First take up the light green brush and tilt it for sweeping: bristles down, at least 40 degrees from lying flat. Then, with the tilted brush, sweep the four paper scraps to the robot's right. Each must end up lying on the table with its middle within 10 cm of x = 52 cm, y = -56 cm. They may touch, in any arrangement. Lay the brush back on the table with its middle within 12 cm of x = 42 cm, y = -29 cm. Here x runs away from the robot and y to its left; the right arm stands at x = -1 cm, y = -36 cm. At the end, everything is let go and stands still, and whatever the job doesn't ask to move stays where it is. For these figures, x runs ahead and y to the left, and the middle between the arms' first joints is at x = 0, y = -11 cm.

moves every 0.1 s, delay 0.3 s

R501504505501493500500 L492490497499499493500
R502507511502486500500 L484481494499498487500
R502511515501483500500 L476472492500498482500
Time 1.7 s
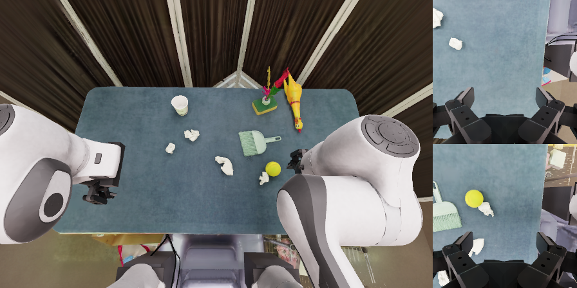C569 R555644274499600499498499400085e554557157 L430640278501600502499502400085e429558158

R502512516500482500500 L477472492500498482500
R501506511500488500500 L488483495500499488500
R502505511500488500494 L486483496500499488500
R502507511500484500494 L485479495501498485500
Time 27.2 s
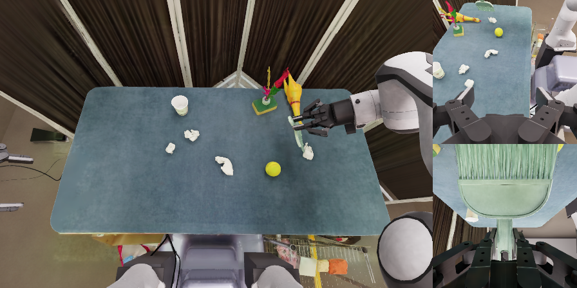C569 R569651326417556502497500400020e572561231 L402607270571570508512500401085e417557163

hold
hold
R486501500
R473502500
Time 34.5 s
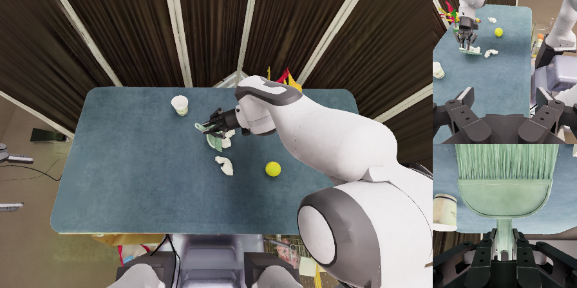C569 R493683338417556497503500400020e555572249 L402607270571570508512500401085e417557163

R522499498
R516499498500498501490
R510499499
R507500499
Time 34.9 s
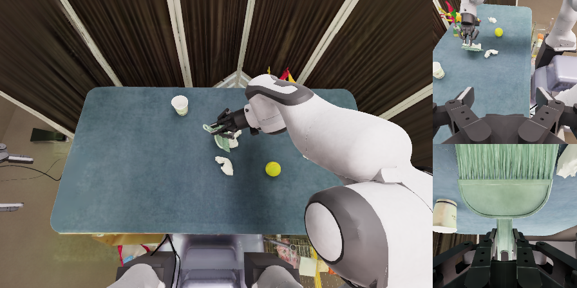C569 R501683337418556495506500400020e558571248 L402607270571570508512500401085e417557163

R510500501
R510500500
R508500500
R507500500
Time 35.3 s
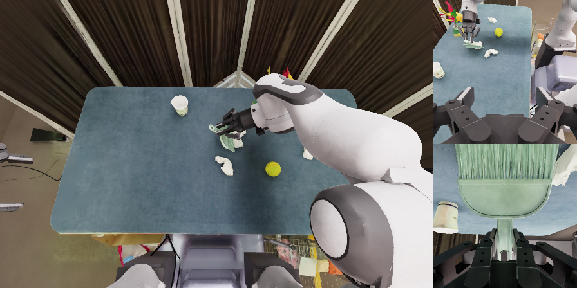C569 R504683336417556494507500400020e559571248 L402607270571570508512500401085e417557163

R508500500
R507499500
R504499500
hold
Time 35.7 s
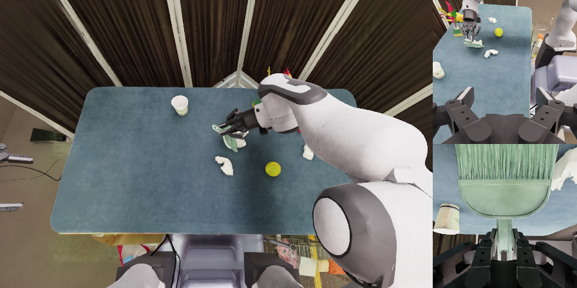C569 R507683336417556494507500400020e560571248 L402607270571570508512500401085e417557163

hold
hold
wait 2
R512500503500502499490
R524500506499505499490
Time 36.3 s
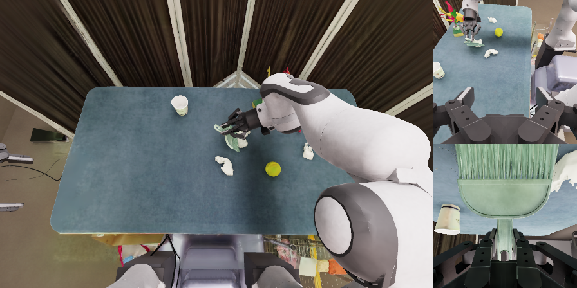C569 R508683336417556494507500400020e561571248 L402607270571570508512500401085e417557163

R534500508500509500490
R534499508500511501490
R532500507500512500490
R530500508500513500490
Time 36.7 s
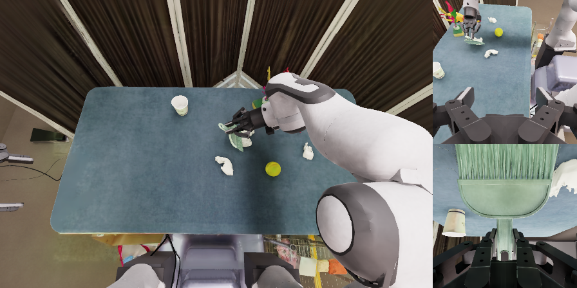C569 R517683339417556499501499400020e562571247 L402607270571570508512500401085e417557163

R531500507501514500490
R533500506501514500490
R533500504500514500490
R532499503500514500490
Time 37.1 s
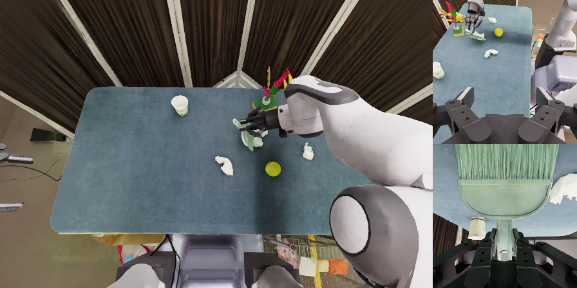C569 R531683342418556514482499402020e566569244 L402607270571570508512500401085e417557163

R532500500500513500490
R533500499501512500490
R533500495501510500490
R533501492501508500490
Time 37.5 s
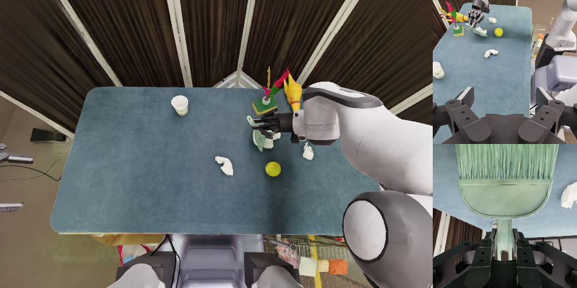C569 R545683343423556530463499407020e569566241 L402607270571570508512500401085e417557163

R530500485500502500490
R528499482500497500490
R525499477500491500490
R524499475500487500490
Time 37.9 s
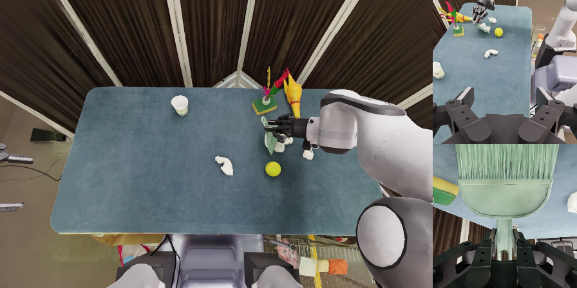C569 R558683340427556538453500411020e571565238 L402607270571570508512500401085e417557163

R522499474499483501490
R522501475499481501490
R523502476500481500490
R523501477500481500490
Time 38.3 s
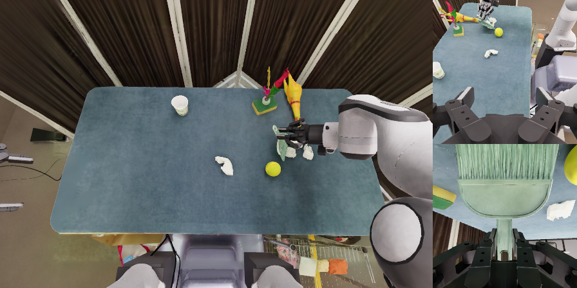C569 R568682329421556525470500405020e576565237 L402607270571570508512500401085e417557163

R514499483500485500490
R506499489499490500490
R486495495500495500490
R473489498
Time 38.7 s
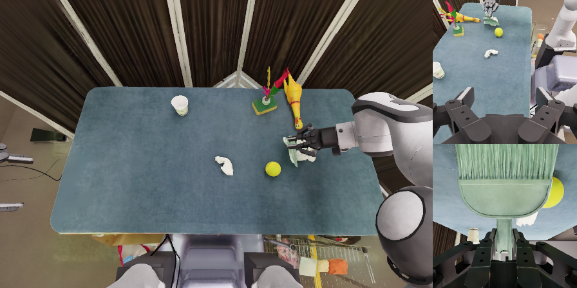C569 R576682319417556503496499400020e580568238 L402607270571570508512500401085e417557163

R470472500
R476460499
R487451495500496500490
R491452491500490500490
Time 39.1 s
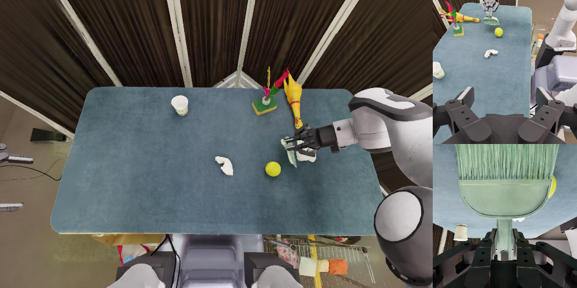C569 R568677318417556499501499400020e578566236 L402607270571570508512500401085e417557163

R493457489499484500490
R494457490499481500490
R497475494499488500490
R500493500
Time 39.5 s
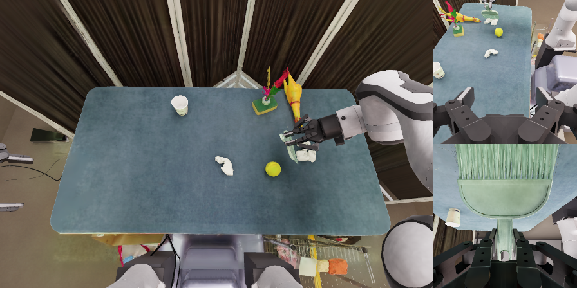C569 R563657315418556489514500401020e573560230 L402607270571570508512500401085e417557163

R501506499
R500504500
R500499502
hold
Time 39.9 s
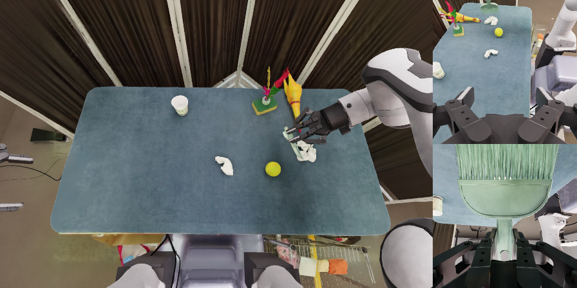C569 R562651313420556479524499403020e572560230 L402607270571570508512500401085e417557163

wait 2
R487502495500499500490
R475503491500497500490
R465505488501496500490
R466504489501496499490
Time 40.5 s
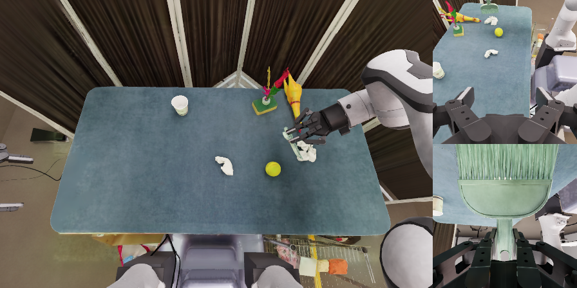C569 R562651314420556479524499403020e572560230 L402607270571570508512500401085e417557163

R469504489500497500490
R469504489500497500490
R468505489500497500490
R468505488501496499490
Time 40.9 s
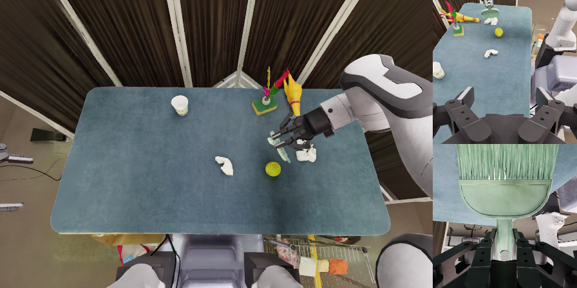C569 R547652309421556474530499405020e567558227 L402607270571570508512500401085e417557163

R468504489501496499490
R468503490500497500490
R468504489500497500490
R468505489500496500490
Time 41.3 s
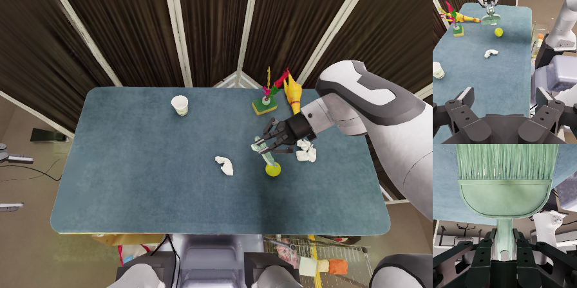C569 R533654305423556470536500407020e563556224 L402607270571570508512500401085e417557163

R468504489501496500490
R467504489500497500490
R469504489500497500490
R468504489500496500490
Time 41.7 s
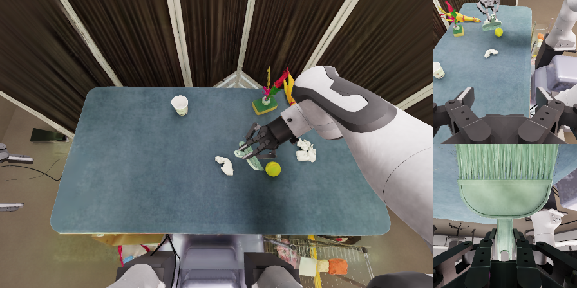C569 R519656300424556465541499409020e560555222 L402607270571570508512500401085e417557163

R468505490501496500490
R468506489500497499490
R468508489500497499490
R468508490501496500490
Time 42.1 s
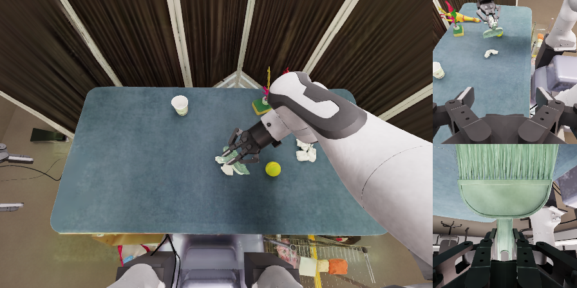C569 R506657296426555461546499411020e556554222 L402607270571570508512500401085e417557163

R470511491501496500490
R471514491500496500490
R473519491500496500490
R474522492500496500490
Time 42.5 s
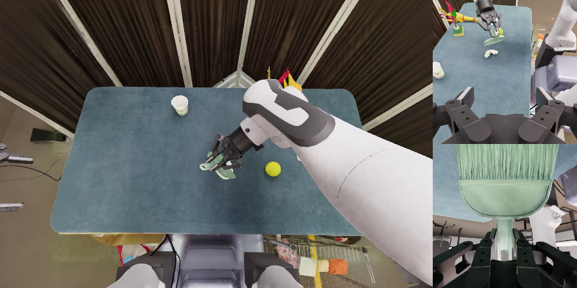C569 R493660292429556457551500414020e553555223 L402607270571570508512500401085e417557163

R482528495
R489532498500498501490
R499534502
R503534504
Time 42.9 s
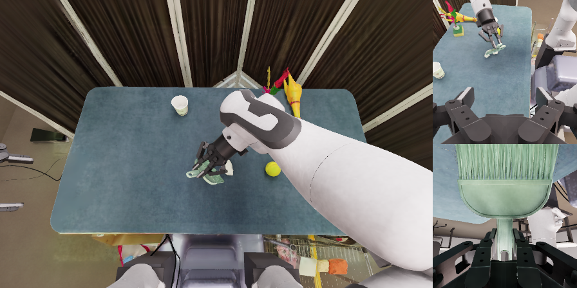C569 R483669288432556453556499417020e551558228 L402607270571570508512500401085e417557163

R512522510500498500490
R519511513500497500490
R527501519500497500490
R529500519500497500490
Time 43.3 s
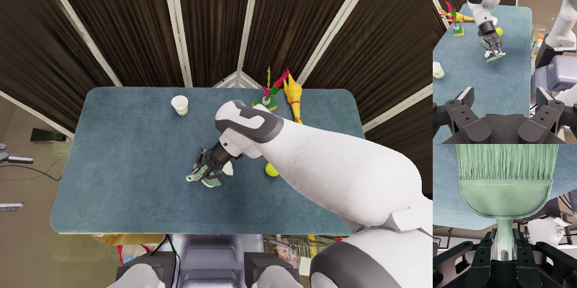C569 R484682289432556452557499418020e552562236 L402607270571570508512500401085e417557163

R529501520500497500490
R527501522
R526500523500500500490
R525500524500502500490
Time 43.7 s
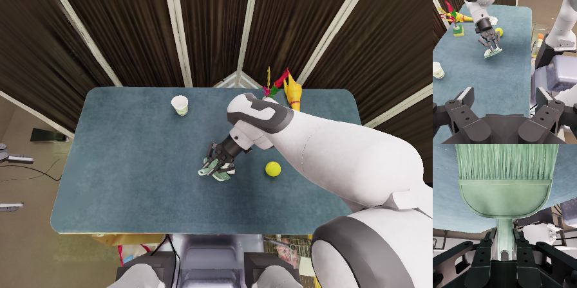C569 R495682296433556451559500420020e555565241 L402607270571570508512500401085e417557163

R524500525499504500490
R523501526499506500490
R523501527500508500490
R523501527500509500490
